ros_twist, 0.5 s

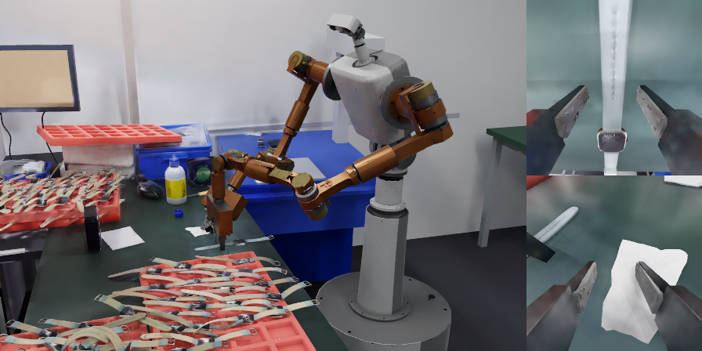R 548 -45 20, 64 31 -70, 45 -89 1, 36. L 536 66 12, 0 0 -100, 0 -100 0, 46. Camera 968 1679 860, -32 -88 -34, -94 34 0

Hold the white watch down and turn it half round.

right_twist: {linear: {x: 0.004, y: -0.005, z: 0.001}, angular: {x: 0.01, y: -0.04, z: -0.01}}
right_gripper: {position: 0.024}
left_twist: {linear: {x: 0.001, y: 0.003, z: -0.001}, angular: {x: 0.01, y: 0.00, z: 0.00}}
left_gripper: {position: 0.033}
